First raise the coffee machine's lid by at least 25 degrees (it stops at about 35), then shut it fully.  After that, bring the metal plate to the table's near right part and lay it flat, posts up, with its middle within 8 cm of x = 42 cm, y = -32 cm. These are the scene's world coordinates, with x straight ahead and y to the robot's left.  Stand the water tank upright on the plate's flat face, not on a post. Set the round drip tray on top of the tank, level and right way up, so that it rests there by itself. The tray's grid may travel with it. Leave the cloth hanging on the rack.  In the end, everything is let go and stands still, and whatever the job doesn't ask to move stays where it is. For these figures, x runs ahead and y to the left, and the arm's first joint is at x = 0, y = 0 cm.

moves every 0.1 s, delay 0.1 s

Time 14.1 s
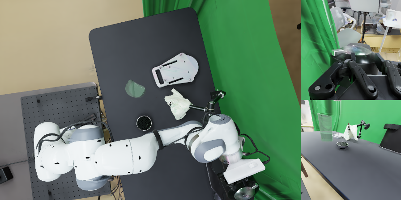C587 R592735172537546420408506461041e449695209

R506551534501497500500
R506546529
R505553530
R505557530501499500500
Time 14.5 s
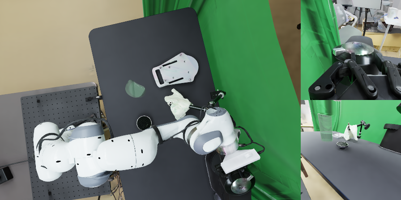C587 R591742178537547420409504460041e450696211

R505551526
R505555525501499500500
R505554523501499500500
R505552521
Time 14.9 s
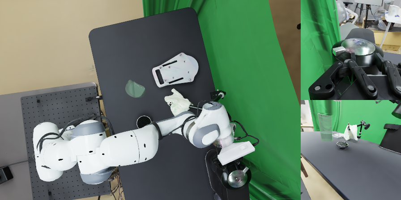C587 R591751183537547420409501459041e451698213

R505550520501500500500
R505546518
R505542517501500499500
R505538515
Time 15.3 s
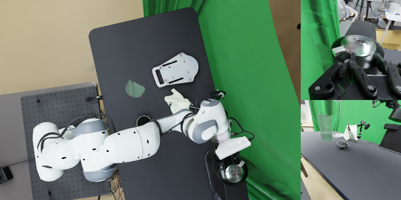C587 R590759185537547420409499458041e453700214

R505534514501500499500
R505532513
R505532512
R505532512
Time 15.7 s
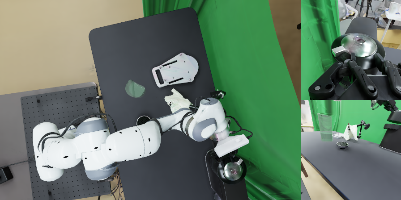C587 R590763186536548420409498458041e454701214

R505533512501500499500
R505531512
R505528512
R505525511
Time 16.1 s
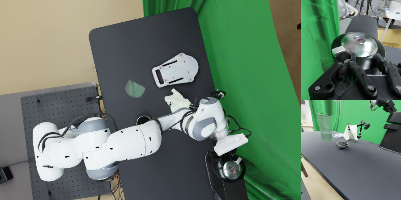C587 R590765187536548420409497458041e454702215

R505523510
R505520509
R505514507
R505507505
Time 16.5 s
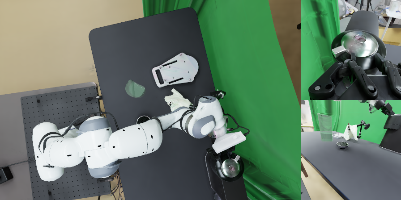C587 R591770189536547419409499458041e455704216

R504506503
R502506502
R501505502
R501505501
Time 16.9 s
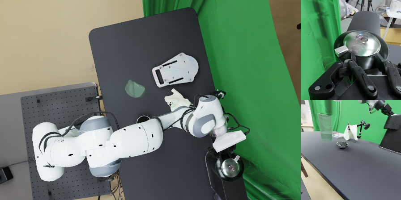C587 R591770189537546419409500458041e456705216

R500505501
R492496511502499502540
R483487520503499504540
R472485529506498507540
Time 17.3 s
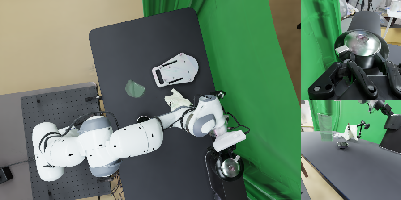C587 R592770191538547420410500457052e455704216

R460481531507498509532
R451477530507497511523
R445478527507497512514
R442481525507497513506
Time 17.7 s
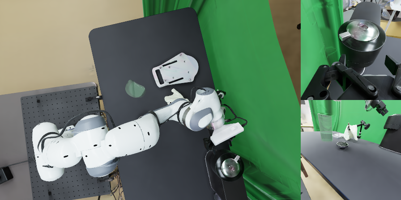C587 R585768203536556426411497454084e451699217

R441484524507496513500
R451487515505497510500
R451489514505497510500
R449491515506497510500
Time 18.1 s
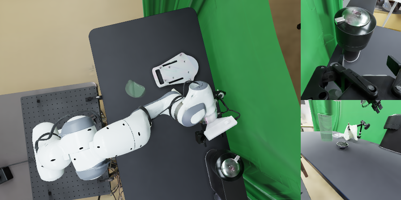C587 R574767211534564431413493451084e444691217

R446492519507496511500
R454490513505497509500
R453490513505496509500
R451492514506496510500
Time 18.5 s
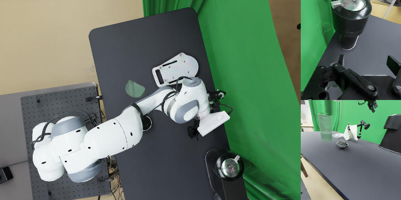C587 R564767219531571436416489448084e439686216

R447494517507495511500
R455492511505496508500
R454492512506496508500
R452494513506495508500
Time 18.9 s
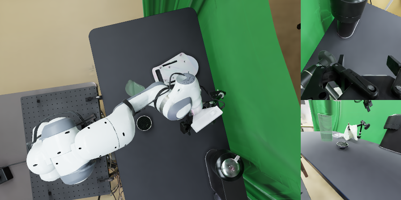C587 R555768226527577442418486444084e433682216

R449496517508494509500
R458494511506495507500
R457494512506495507500
R456496514507494507500
